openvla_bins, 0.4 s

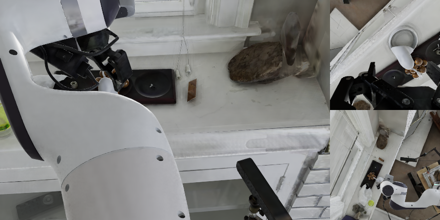R -122 -62 805, 7 57 82, -80 -46 38, 84. Camera 748, 1 -66 -75

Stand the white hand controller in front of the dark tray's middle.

128 128 128 128 128 129 254
